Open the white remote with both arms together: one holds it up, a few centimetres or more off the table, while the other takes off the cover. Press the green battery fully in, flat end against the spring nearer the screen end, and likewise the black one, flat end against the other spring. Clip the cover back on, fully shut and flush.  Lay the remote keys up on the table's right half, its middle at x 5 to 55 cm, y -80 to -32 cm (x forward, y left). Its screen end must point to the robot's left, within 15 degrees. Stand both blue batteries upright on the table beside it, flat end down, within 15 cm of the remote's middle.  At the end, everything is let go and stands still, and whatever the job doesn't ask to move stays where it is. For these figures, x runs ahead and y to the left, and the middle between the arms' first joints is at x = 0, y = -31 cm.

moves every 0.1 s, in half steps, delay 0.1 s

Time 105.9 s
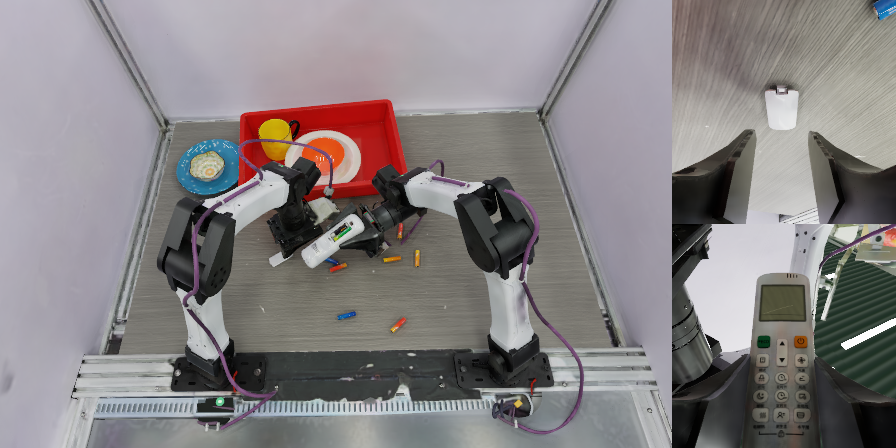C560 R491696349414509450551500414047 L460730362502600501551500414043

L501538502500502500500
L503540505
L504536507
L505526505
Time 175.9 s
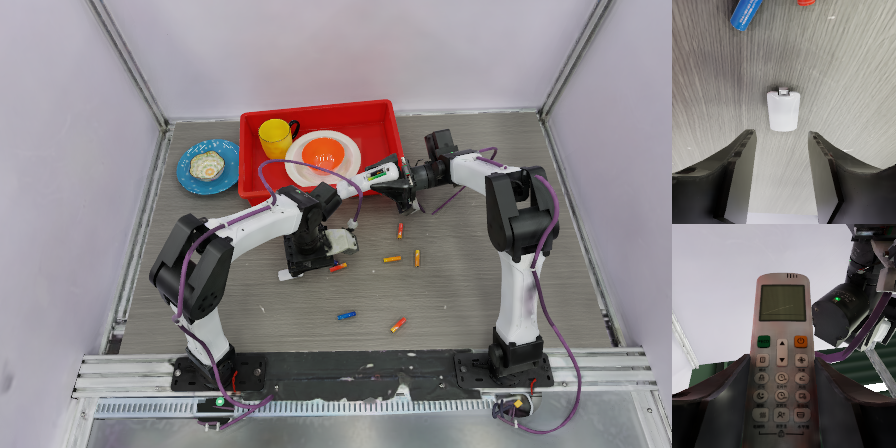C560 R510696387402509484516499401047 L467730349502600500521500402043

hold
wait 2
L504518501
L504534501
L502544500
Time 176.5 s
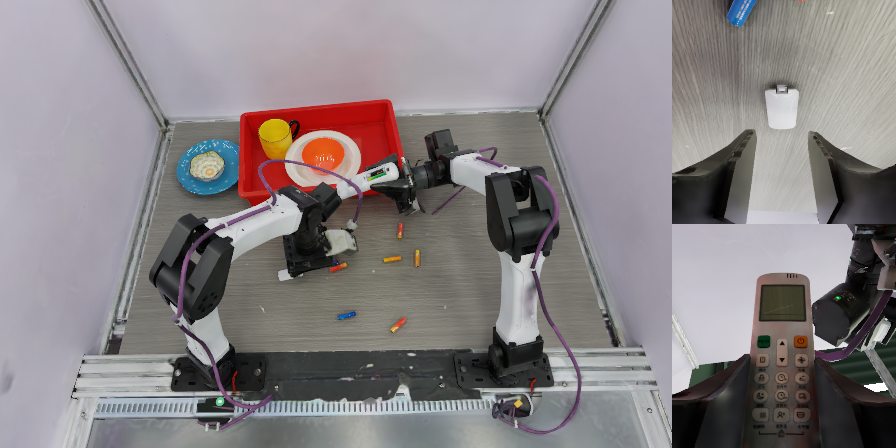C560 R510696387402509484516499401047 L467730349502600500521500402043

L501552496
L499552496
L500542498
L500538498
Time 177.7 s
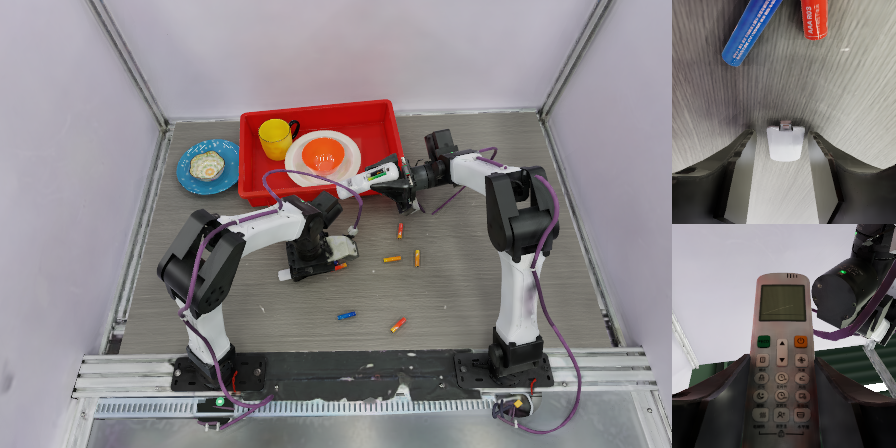C560 R510696387402509484516499401047 L468739350503600501521501402043

L496506493498502501475
L497506495500502502482
L496502499500502502492
L496502499500502502492
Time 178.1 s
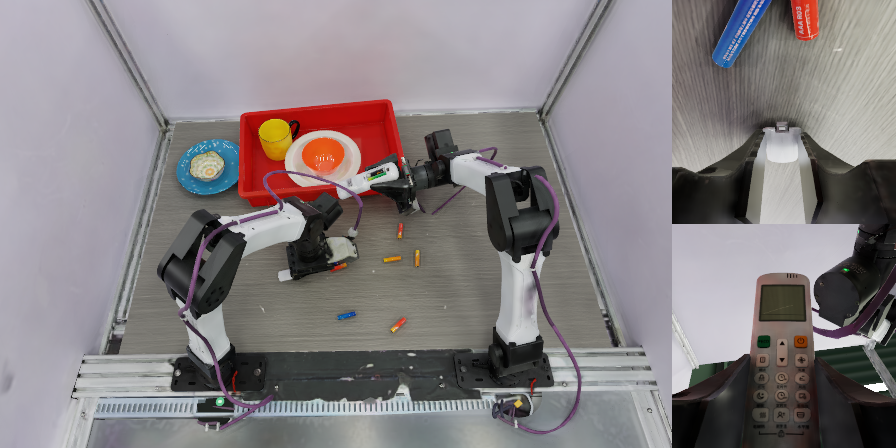C560 R510696387402509484516499401047 L468739349503600500520500402026

L496502499500502502492
L496502499
L496502499
L496502499
L496502499
L497502497
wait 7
L499484498
L499468498
L508442500503496497490
L518418502506492491490
L537394509514488485490
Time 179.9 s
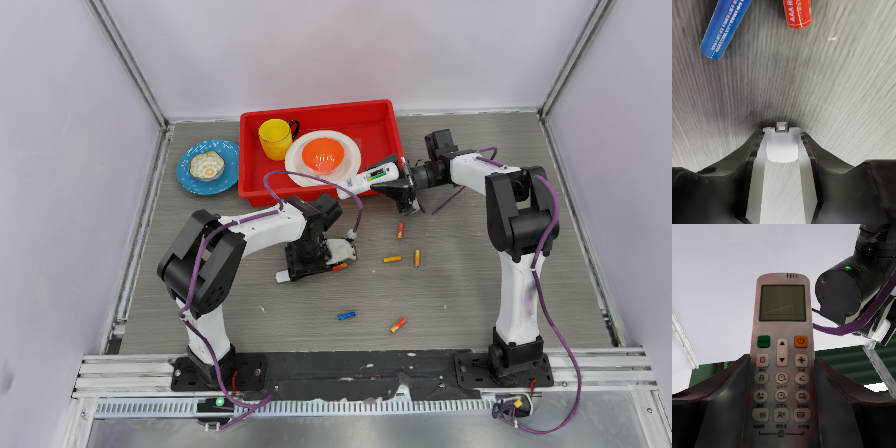C560 R510696387402509484516499401047 L467738348500600498520498402026

L551380512518484478490
L554380507516480475490
L538410503511482482490
L538414497507480481490
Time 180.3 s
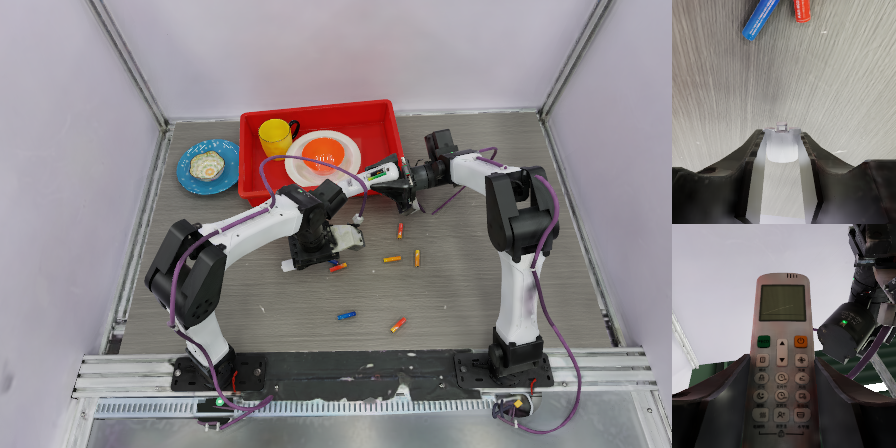C560 R510696387402509484516499401047 L472724350507600507523505403026

L540412495508478477490
L550396496509478471490
L546408499511482474490
R489500485500496500490 L548404499509480471490
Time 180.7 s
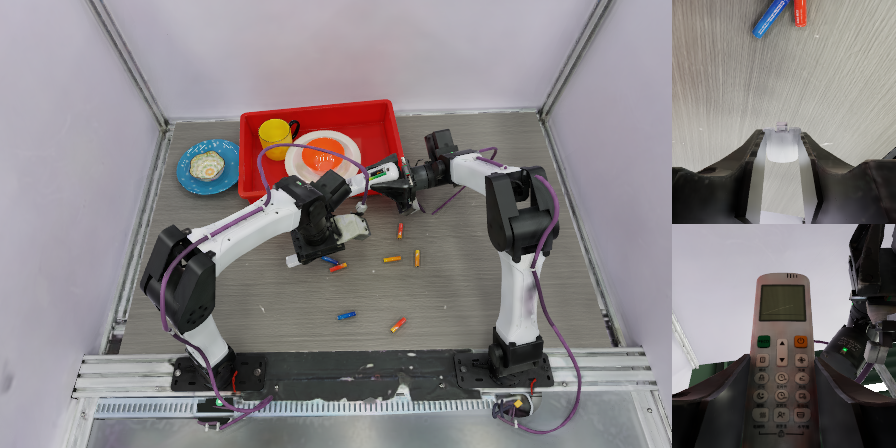C560 R510696387402509484516499401047 L476715350512599510529506405026

R479500468500490500490 L548404495507480471490
R470500454500486500490 L555394495508478469490
R473500458500488500490 L545410494507482471490
R464496446500484500490 L545408492507482471490
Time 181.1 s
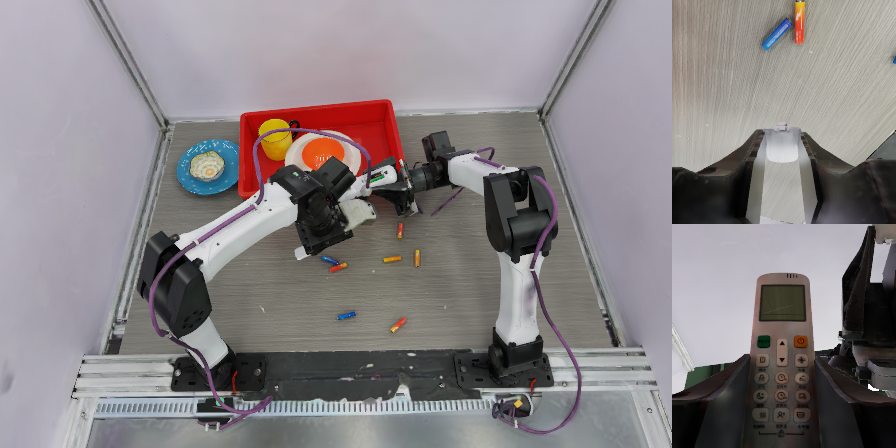C560 R508696384402509481519499402047 L482705350519597515535508407026

R458494434502482500490 L543406492506482468490
R452494420500478500490 L555392495507480465490
R460492428500480500490 L548404495506482466490
R463492425500480500490 L552410496504482468490
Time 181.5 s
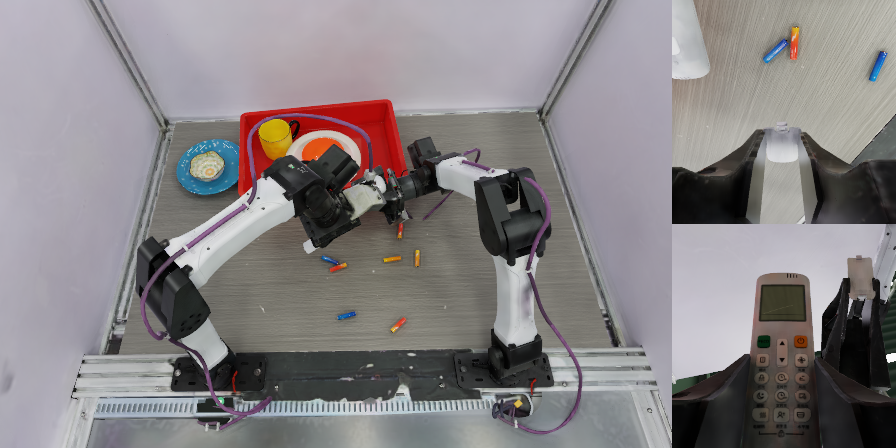C560 R502697376405510472528500404047 L488695350527594520542507409026

R466492422500480502490 L554416499502482467490
R459492414500476502490 L565410502503482464490
R467490426500480502490 L559428504502486467490
R475492426498482501490 L541456500499488477490
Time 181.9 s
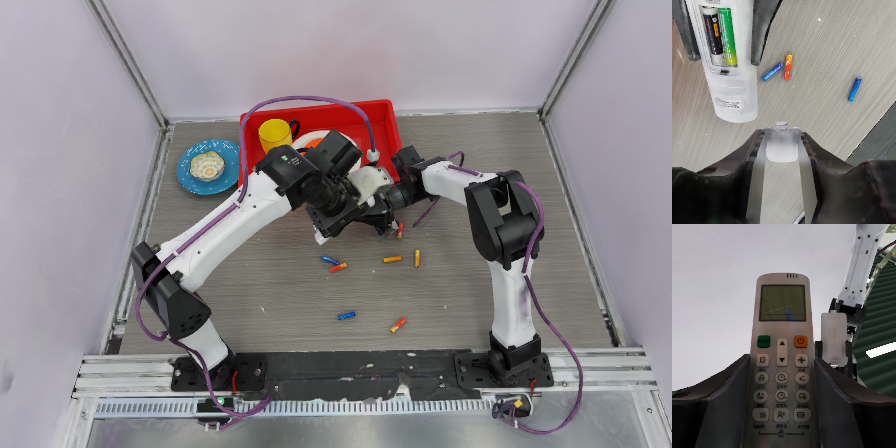C560 R494697364409510460540500408047 L495684351538589526548504413026

R485490435498486501490 L525474498497492485490
R490490438498486501490 L521476499497494487490
R493490443498488501490 L521476499499496487490
R492490447498488501490 L520474501499496485490
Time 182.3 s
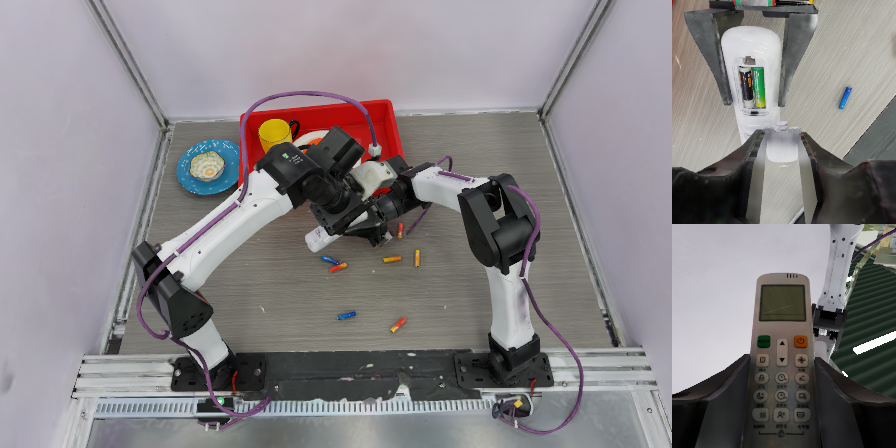C560 R492697357411510455545500411047 L496684351538589525550503413026

R492490455498490501490 L518474500501496486490
R497490462498492501490 L516476500501496488490
R499492469498494501490 L512480501502498490490
R502492476 L509490506502500492490
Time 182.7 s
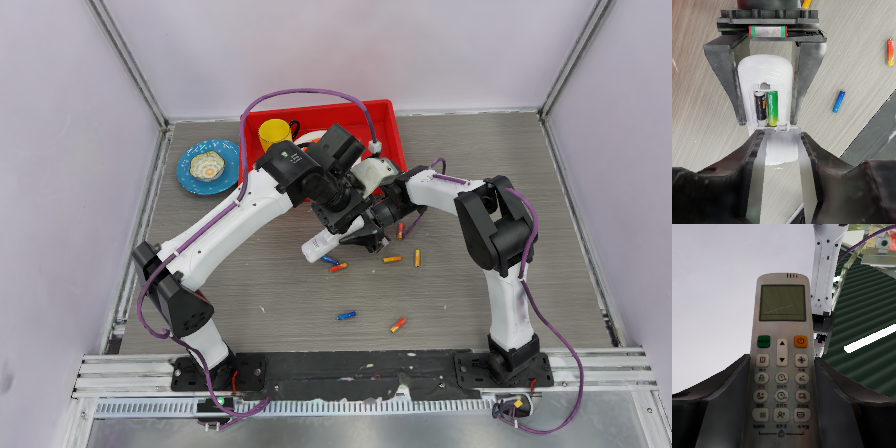C560 R491697352413510451549500413047 L497682351541588525552500414026

R502492482 L504502509
R504492484 L501508515
R504492484 L498512516
R503492486 L497514514
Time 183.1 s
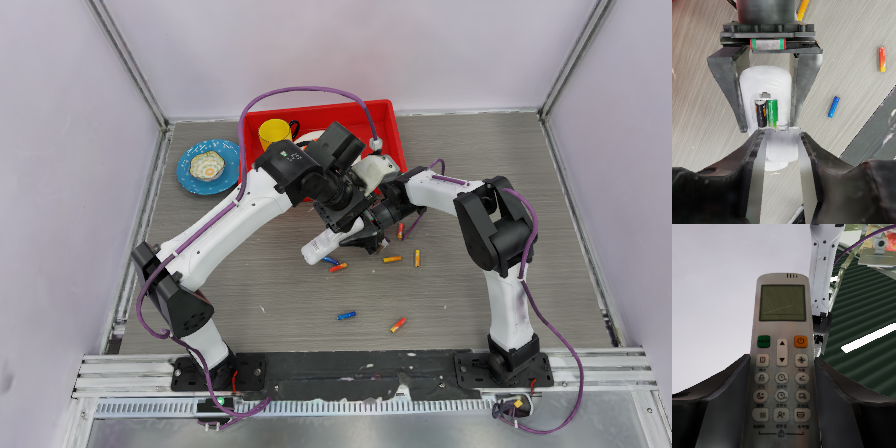C560 R491697351414510451549501413047 L499681351544586525551499414026

R501492488 L493514511
R500494490 L491516510
R499496494 L489516510
L489516510
